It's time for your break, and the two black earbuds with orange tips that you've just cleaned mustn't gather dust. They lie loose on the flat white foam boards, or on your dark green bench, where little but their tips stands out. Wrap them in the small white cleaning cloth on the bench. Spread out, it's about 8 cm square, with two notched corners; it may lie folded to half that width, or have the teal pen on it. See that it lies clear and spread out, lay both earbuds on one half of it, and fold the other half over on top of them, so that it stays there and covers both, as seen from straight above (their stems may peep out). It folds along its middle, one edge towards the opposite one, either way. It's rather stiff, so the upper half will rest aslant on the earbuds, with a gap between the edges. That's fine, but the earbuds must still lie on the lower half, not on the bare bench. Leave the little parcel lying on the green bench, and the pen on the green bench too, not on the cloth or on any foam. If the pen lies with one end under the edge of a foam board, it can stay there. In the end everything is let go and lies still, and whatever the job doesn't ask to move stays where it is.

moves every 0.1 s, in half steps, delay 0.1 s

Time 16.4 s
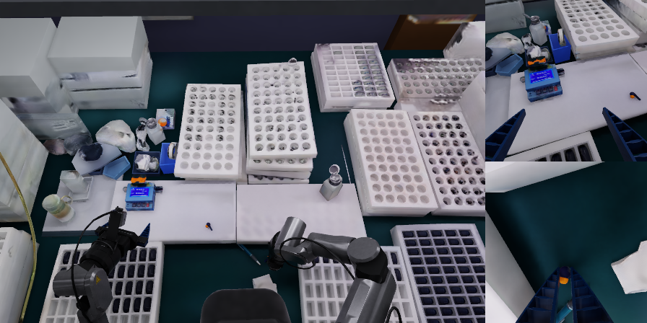C560 R534831331489599505481502402014e586720301 L416776347518557580598500478101e420770240

R502500501500498500512
R501500498500500500506
hold
hold
hold
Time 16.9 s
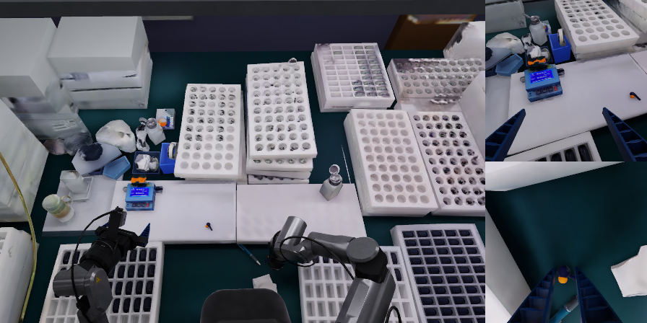C560 R534832331489599504483502401025e586720301 L416776347518557580598500478101e420770240

R510496498
R518492496
R522492498500502500500
R514494498e514502491
R506496497498518499500e512508490
R500498496498534499500
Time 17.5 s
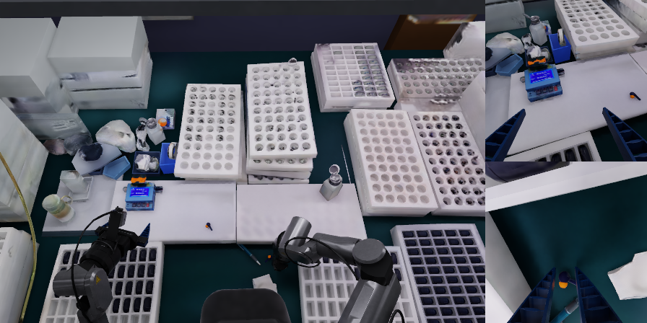C560 R537830330490599504480502402025e589719299 L416776347518557580598500478101e420770240

R498498495499536502500
R498498495499536502500
R500498496500538500491
R498496495500538500491
R498496495499536502487
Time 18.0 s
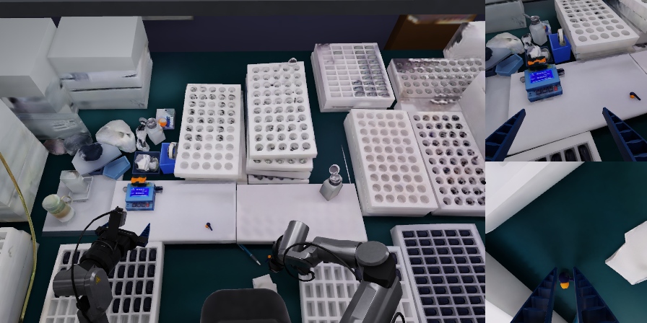C560 R537830329491599506447501416019e590721298 L416776347518557580598500478101e420770240

R498498495499536502491
R498498495500538500500
R498498495500536500500
R497498496500518500500
hold
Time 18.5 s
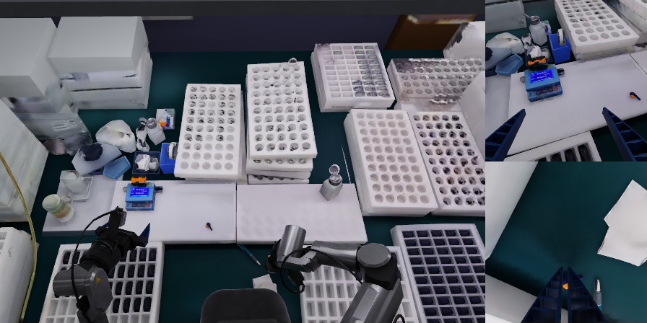C560 R537830328494599509422500437006e591722297 L416776347518557580598500478101e420770240

Re503508495
Re503508495
hold
hold
hold
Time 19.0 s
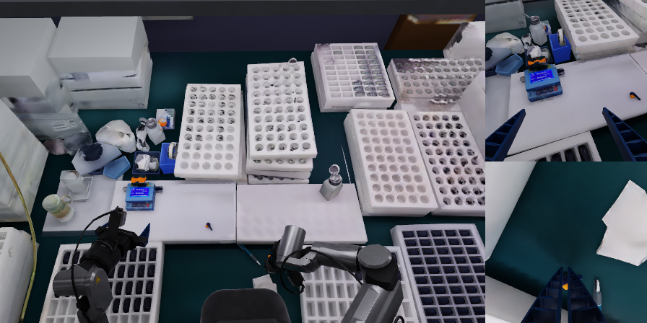C560 R537830328494599509422500438006e591723297 L416776347518557580598500478101e420770240

R490498511500488500500
R480496521500476500500
R479496523500486500500
R486498518
R488500514
R484500517
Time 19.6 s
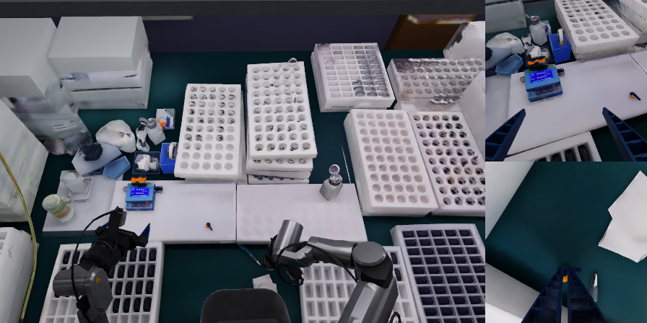C560 R534829331493600507428500430006e588723299 L416776347518557580598500478101e420770240

R486502513
R485504508
R486504506
R483502507
R487488500
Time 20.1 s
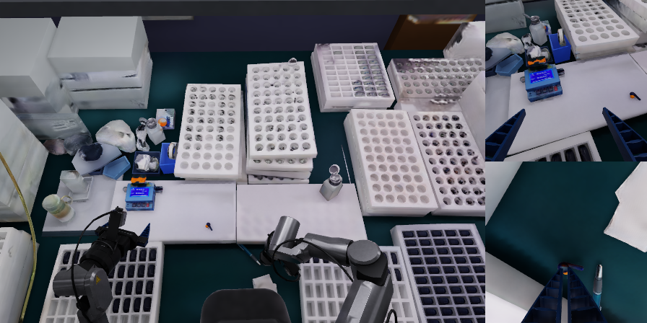C560 R532829334494600508428501431006e585723300 L416776347518557580598500478101e420770240

R489476494
R496480498501516503527
R503490508501532503527
R500496504501534503514
R504500502500534500500
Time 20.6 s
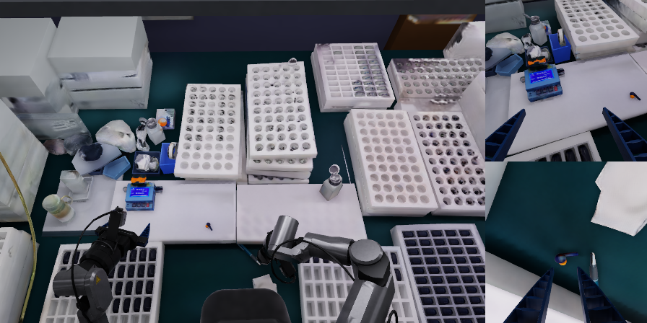C560 R530826334493599509419499442032e586722300 L416776347518557580598500478101e420770240

R501500503499534502500
R498498504499534502500
R499498502499534502500
R497500501499534502500e499520493
R497500501499534502500e499522493
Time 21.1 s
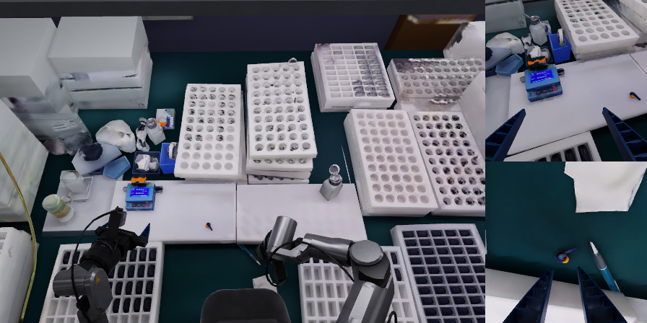C560 R531825335495599511404498472032e586724299 L416776347518557580598500478101e420770240

R496500500499534502500
R497500501499534502500
R496500503499534502500
R499498502499534502500
R498498504499534502500
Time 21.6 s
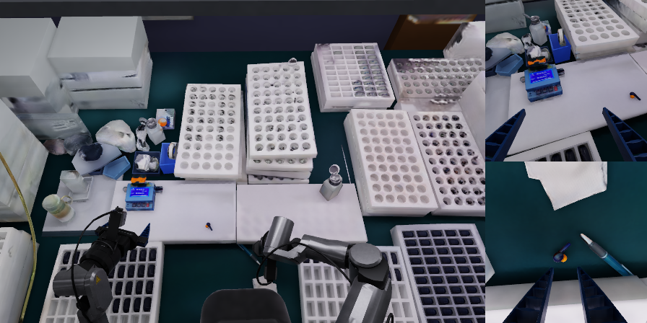C560 R531825336497599511400497505032e585727299 L416776347518557580598500478101e420770240

R499500502500520500500
hold
hold
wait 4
R502504496499512502500
R505508494501524503500
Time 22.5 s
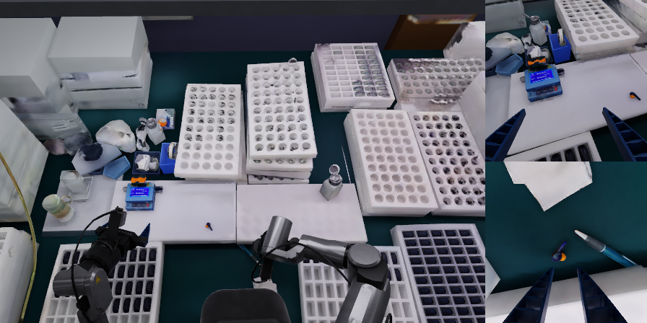C560 R531825336498599512402496519032e585728298 L416776347518557580598500478101e420770240

R505510494501522503500
R505510494499522502500
R507510495501526503500
R505510496501522503500
R503512495499512502500
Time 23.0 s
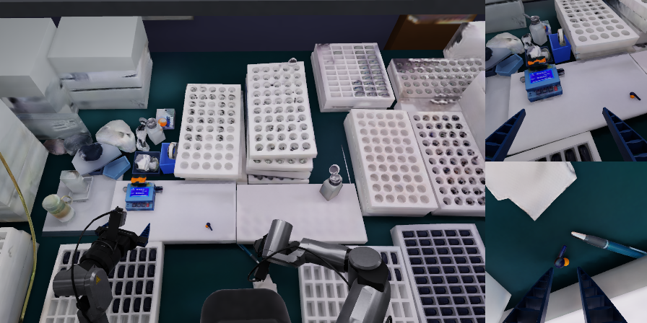C560 R532828335499599513409494541032e585730297 L416776347518557580598500478101e420770240

R501512498
R501512498500504500500
R501512498
R501514498
R501514498
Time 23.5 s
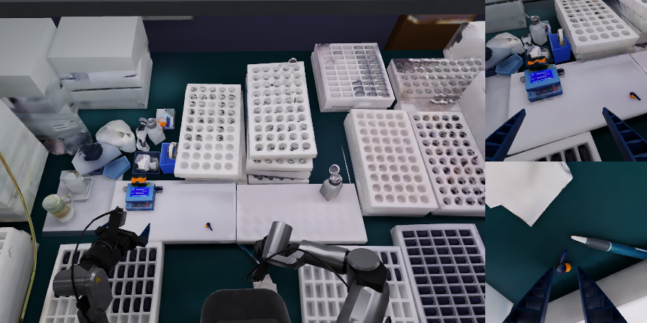C560 R532830335499599513411493545032e585732296 L416776347518557580598500478101e420770240

R503510499
R503508499
R501506498
R501506498
R501506498
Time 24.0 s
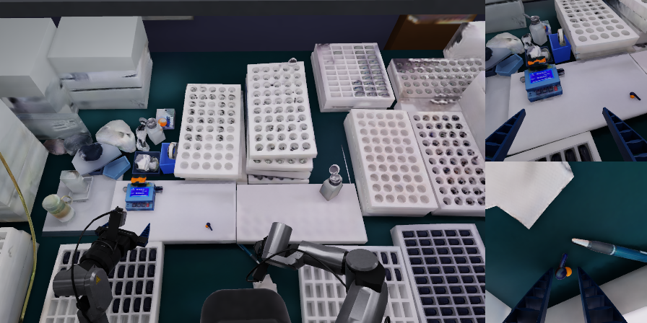C560 R532832335499599513411493545032e584733296 L416776347518557580598500478101e420770240

R503506499
R500500500
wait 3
R500500500500500500480
R500500500500500500480
R500500500500500500490
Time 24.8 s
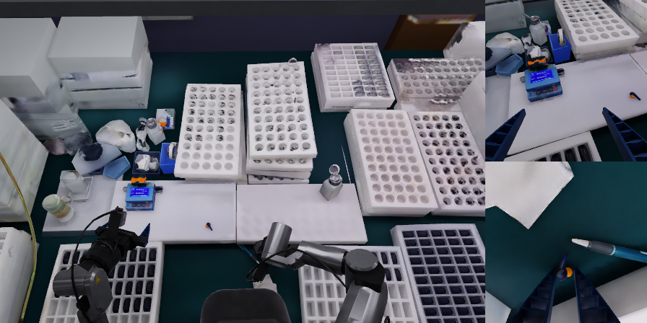C560 R532832335499599513411493545020e584733296 L416776347518557580598500478101e420770240

R500500500500500500495
R500500500500500500495
R500500500500500500495
R500500500500500500505
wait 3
R500480500500490500500
R500458500502482501500
R504454502503474499500
R502460496503466499500
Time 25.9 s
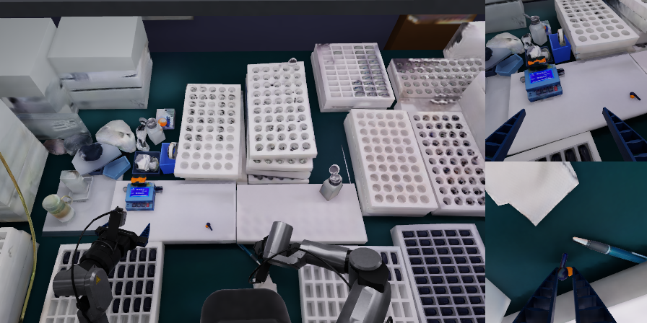C560 R532827334498599513407493536018e586730296 L416776347518557580598500478101e420770240

R502476483503464499500
R507490470503464499500
R507498465503462499500
R508502463501464498500
R507506461501464498500
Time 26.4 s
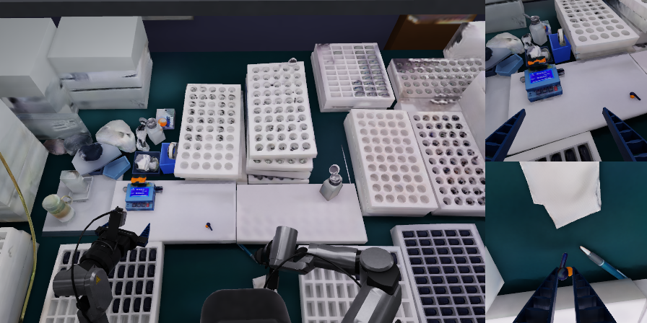C560 R532823328493599513400493502018e592725295 L416776347518557580598500478101e420770240

R507506461500464500500
R507504461500464500500
R506504463501464498500e520504483
R505504460501464498500e518504482
R504504462500466500500
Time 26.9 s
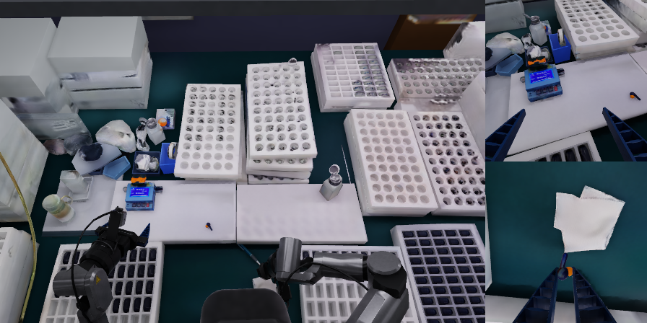C560 R532824318490599511406494467018e596724292 L416776347518557580598500478101e420770240

R506504463503464499500
R507504461503464499500
R506504458500464500500
R507504465501468498500
R506502480501480498500
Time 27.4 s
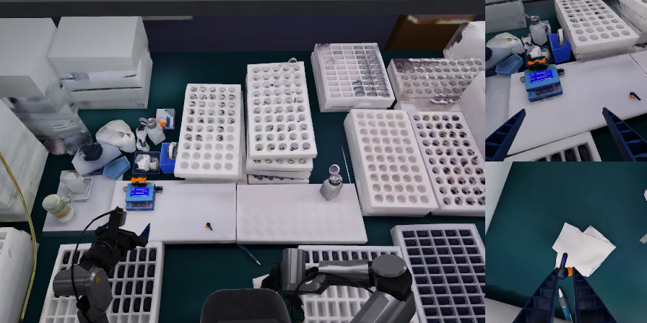C560 R532825309486599509422495438018e599723290 L416776347518557580598500478101e420770240

R504500484500482500500
R504500484502480501500
R505502482501482498500
R503502486501484498500
R501500489503482499500
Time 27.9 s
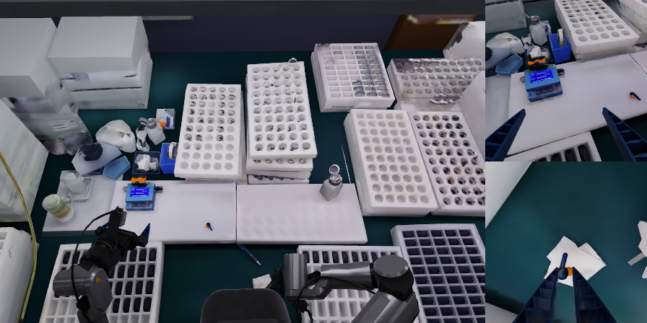C560 R533825304486599507434495425018e600722290 L416776347518557580598500478101e420770240

R502500488502480501500
R504500488500478500500
R505500491501484498500
hold
hold
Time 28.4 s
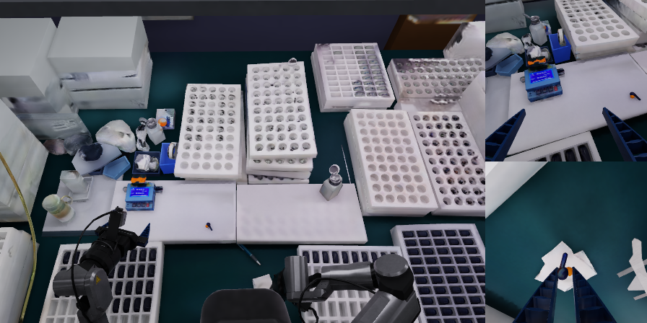C560 R533826301485599505447496415018e600721290 L416776347518557580598500478101e420770240

hold
hold
R503508504500504500500
R502516505500508500500
R501518503500508500500
R497514501
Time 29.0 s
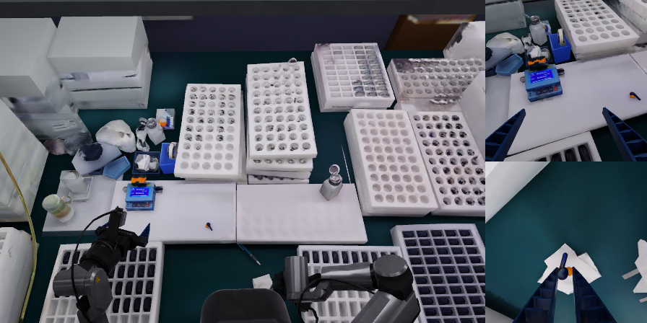C560 R534827302485599506444497417018e600722290 L416776347518557580598500478101e420770240

R497514501
R498516499
R499516497
R500512496
R499506497497502501514
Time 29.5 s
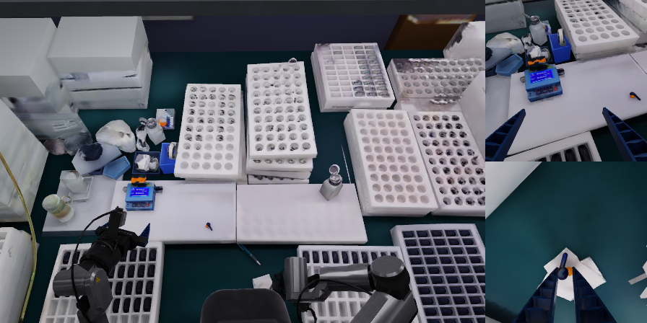C560 R534831302485599507443497418018e600724289 L416776347518557580598500478101e420770240

R497504496497502501507
hold
hold
hold
hold
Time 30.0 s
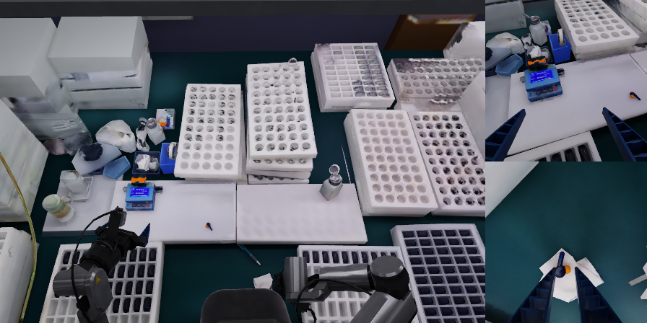C560 R534831302485599506443496418025e599724289 L416776347518557580598500478101e420770240

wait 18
R499466502502500501500
R499434502
R479440527505502503508
R460462547505502503508
R453472547504500502500
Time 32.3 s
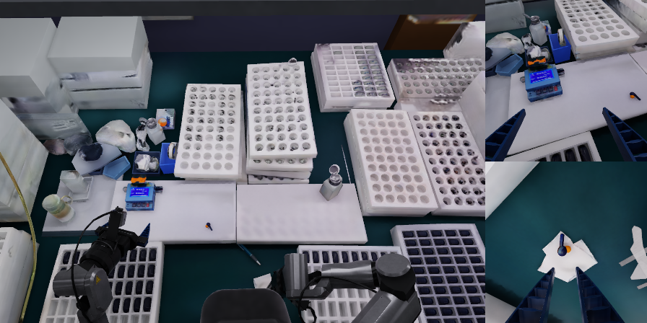C560 R531822304484598507442496419030e600720291 L416776347518557580598500478101e420770240

R451478551505502503500
R448482552505502503500
R448484552
R469488533
R468488535504502502500e478510511
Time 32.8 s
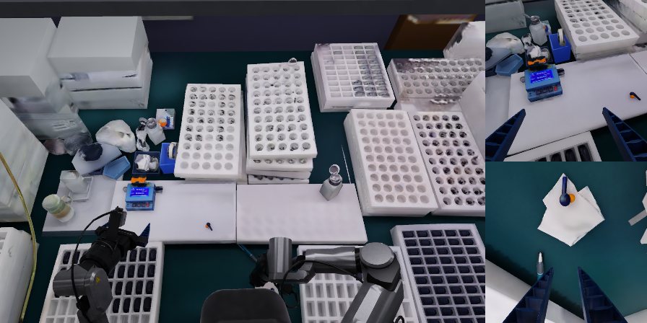C560 R518817316482598509441497420032e590721298 L416776347518557580598500478101e420770240

R460488542e469512516
R445484548503502504500
R468488531
R470488532504500502500
R460488542504502502500
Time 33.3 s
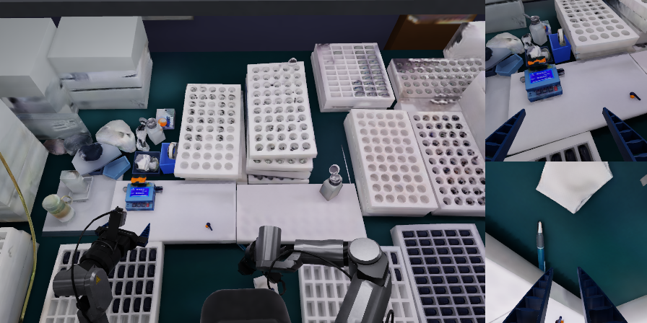C560 R509815325480597511439497421032e583722301 L416776347518557580598500478101e420770240

R445482553
R468488531
R469490533504502502500
R459494544
R445490550504500502500
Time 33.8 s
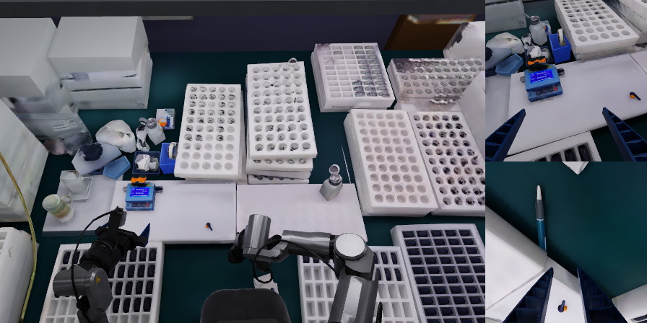C560 R499813335479597514438498422032e574723305 L416776347518557580598500478101e420770240

R468492531
R468494531504502502500
R456496545
R449492546503502504500
R451492547504504505500e450510501
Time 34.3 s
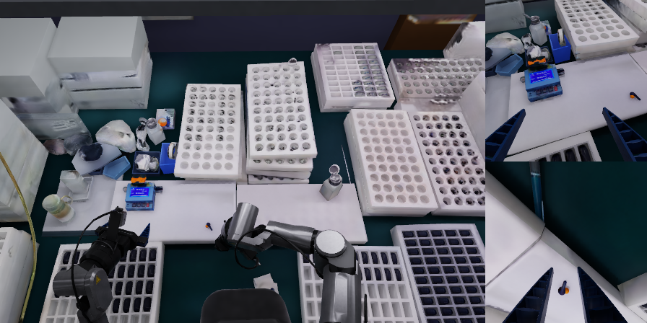C560 R488812345478596516437498422032e562724307 L416776347518557580598500478101e420770240

R457494543505502503500
R470496527
R476496524504502502500
R474496525503504504500
R475496521
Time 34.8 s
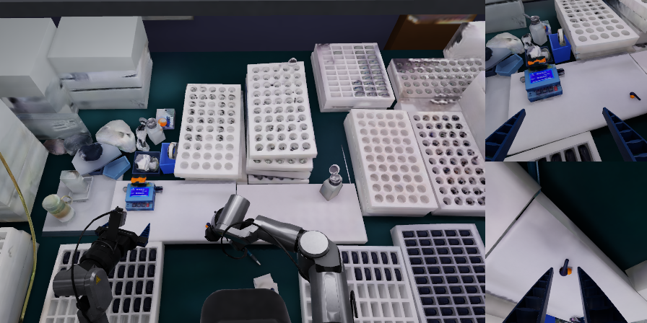C560 R479811353476595519435499424032e552726307 L416776347518557580598500478101e420770240

R482494518504502502500
R484494517
R488496514504500502500
R490496511
R490498511504502502500
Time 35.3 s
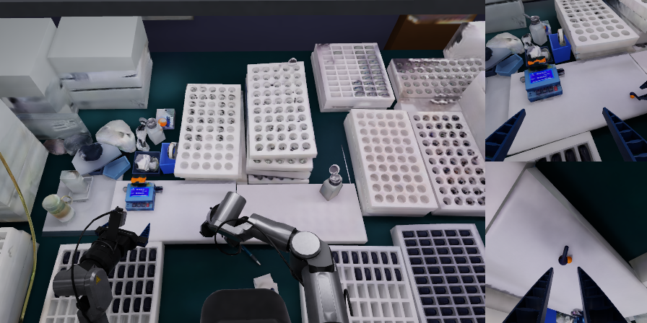C560 R475811357474594521434499425032e547726306 L416776347518557580598500478101e420770240

R489496512
R490496511504502502500
R491496509
R496498503
hold
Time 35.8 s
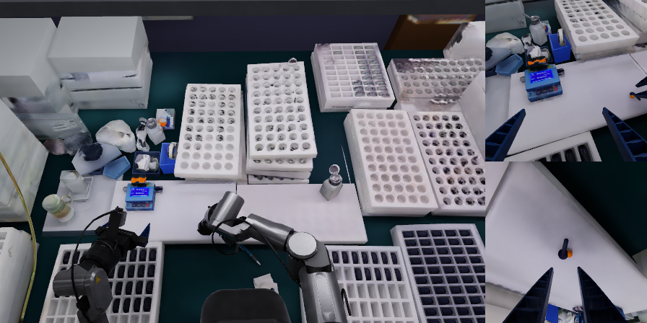C560 R473810359473593524432500426032e545726306 L416776347518557580598500478101e420770240

hold
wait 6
R502506501500502500500
R503512499500506500500
R504516497498508499500
R502518492498506499500
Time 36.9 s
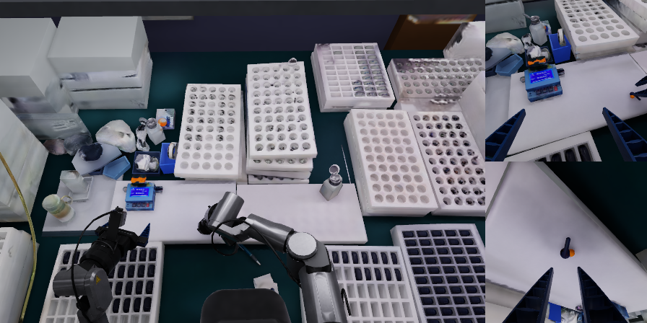C560 R473811360474593525430500428032e545726306 L416776347518557580598500478101e420770240

R501518494500506500500
R501514494
R499514493
R498516495
R501516494
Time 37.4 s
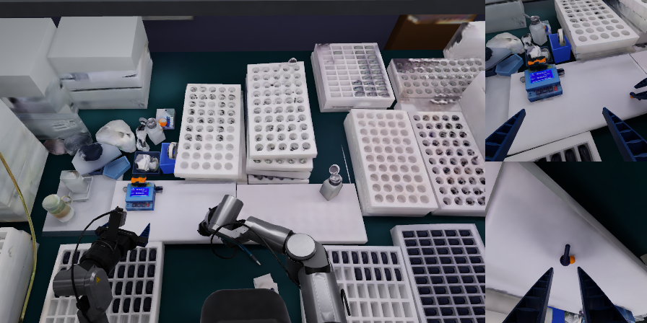C560 R474814360475593526428500431032e544728305 L416776347518557580598500478101e420770240

R500516496
R498518495
R498516495
R500512496
R500510496
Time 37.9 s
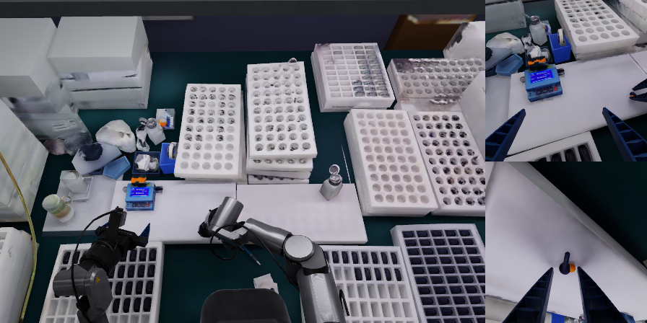C560 R474817360475593526428500431032e543729305 L416776347518557580598500478101e420770240

R498510495
R498508495
R499508497
R499508497
R498508495
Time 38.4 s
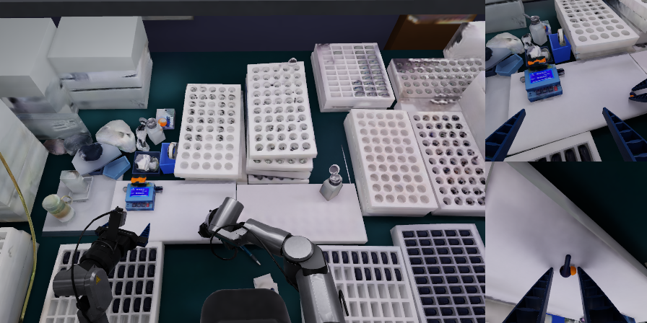C560 R474818360475593526428500431032e543730304 L416776347518557580598500478101e420770240

R498508495
R498510495
R498510495
R500500500
R500500500
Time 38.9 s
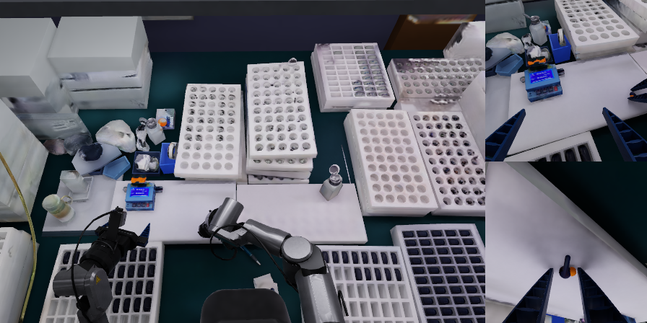C560 R474818360474593527428500430032e542730304 L416776347518557580598500478101e420770240

hold
R497502496
R497502496500500500480
R497502496500500500480
R499502497500500500490
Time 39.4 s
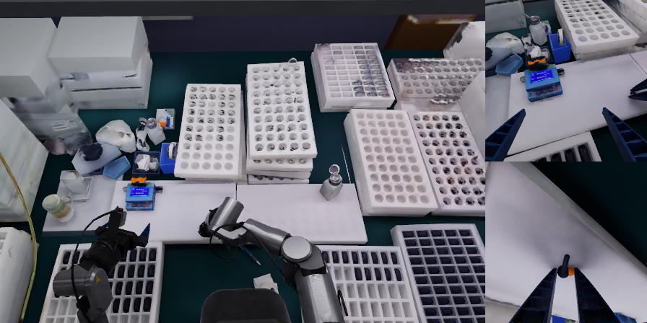C560 R474818360475593526428500431021e542730304 L416776347518557580598500478101e420770240

R499502497500500500494
R499502497500500500494
R501502498500500500494
R501502498500500500504
hold
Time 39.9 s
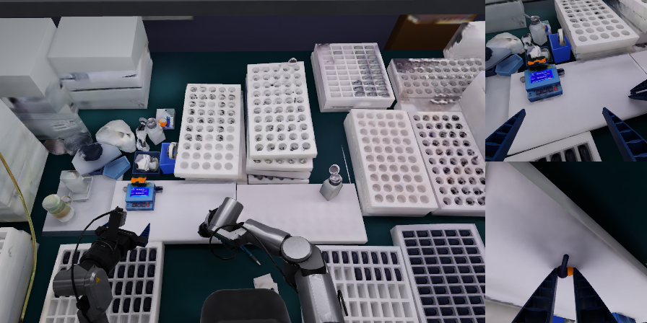C560 R474818360475593527428500430019e543730304 L416776347518557580598500478101e420770240

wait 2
R501464498
R501428498498496499500
R523438491501494498500
R545470474501496498500
R559492461499494497500
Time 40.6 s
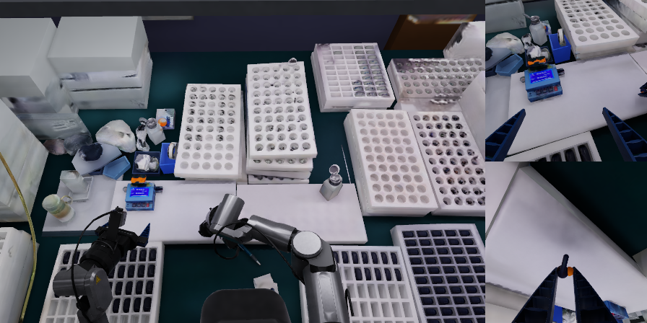C560 R476809356475594525430500429019e550725307 L416776347518557580598500478101e420770240

R558500458499494497500
R558504458
R558508458499496497500
R541504474
R541504474499496497500
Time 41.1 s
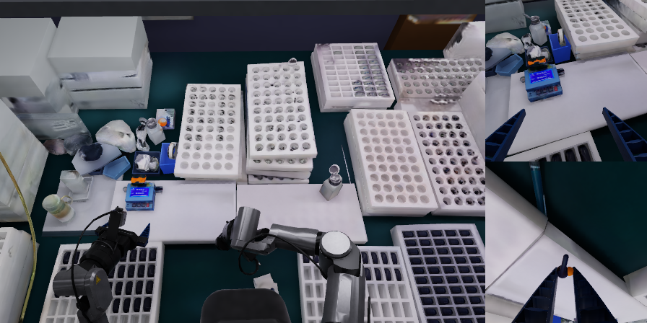C560 R490810345476594522433500426019e567724306 L416776347518557580598500478101e420770240

R548504464
R560508459499496497500e560506480
R539504473e540508485
R535508476498498499500
R544512469
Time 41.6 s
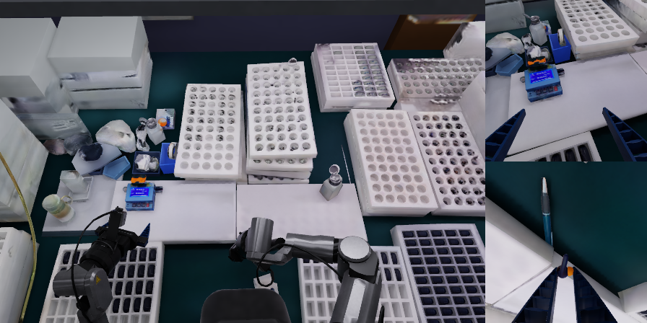C560 R502812336477595520436500424019e579725302 L416776347518557580598500478101e420770240

R556518462499496497500
R539512473
R537514477498498499500
R545518470498496499500
R557524460499496497500
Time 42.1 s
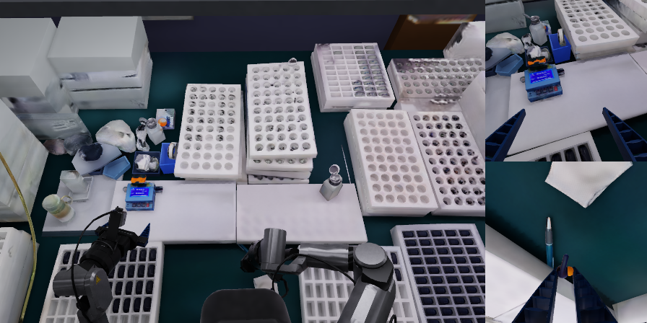C560 R512816327477596518438500422019e588725298 L416776347518557580598500478101e420770240

R533514476
R534514475499496497500
R540516471499494497500
R541516474
R531512480499496497500
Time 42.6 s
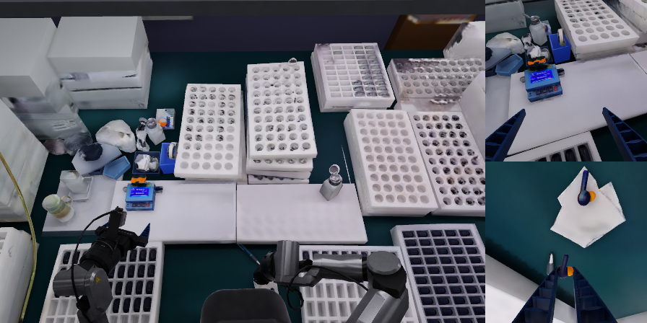C560 R523821319479596516441500419019e596724292 L416776347518557580598500478101e420770240

R528510481499494497500
R526510484
R522508489499496497500
R518506491
R514504494499498497500
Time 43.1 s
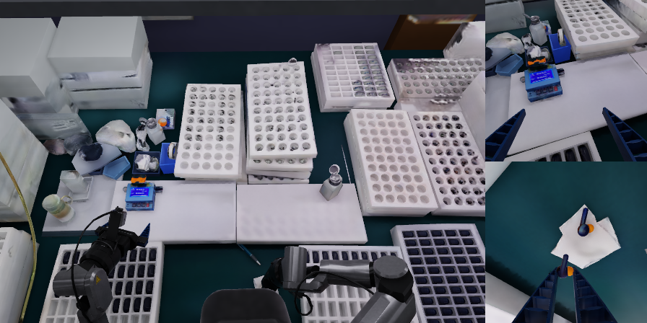C560 R529824314480597513444500417019e600724289 L416776347518557580598500478101e420770240

R512504495
R511502497499496497500e507504490
R513504498
R512502499500498500500
R511502501501496498500
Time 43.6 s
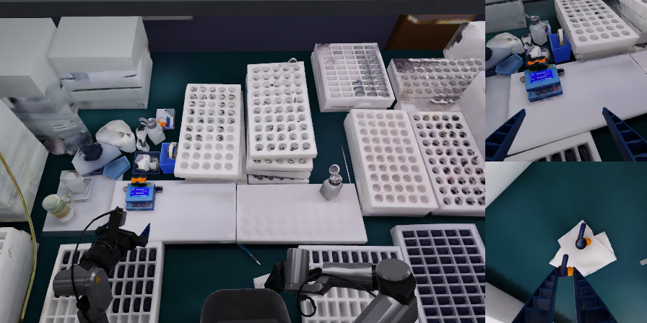C560 R532825311481598511447500415019e601724288 L416776347518557580598500478101e420770240

R505500503
R503498504
R502498505
R499498506
R501498507
R502498505
R500498504
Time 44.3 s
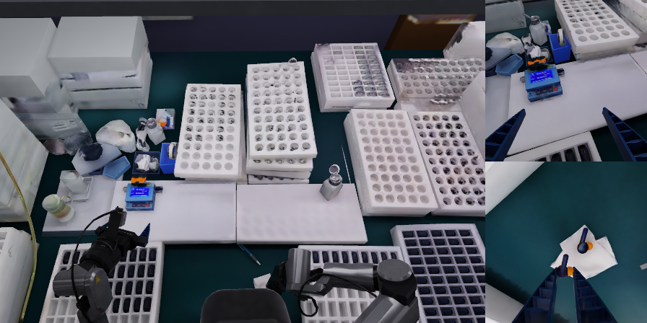C560 R533826311482598511448500414019e602724287 L416776347518557580598500478101e420770240

hold
hold
hold
hold
hold
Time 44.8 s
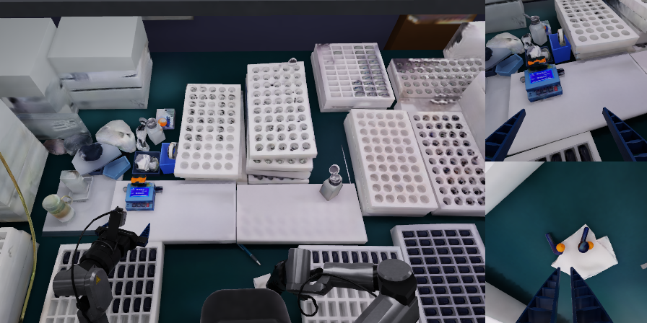C560 R533826311482598511448500414013e602724287 L416776347518557580598500478101e420770240

hold
hold
hold
R500508500
R500516500
R498520495
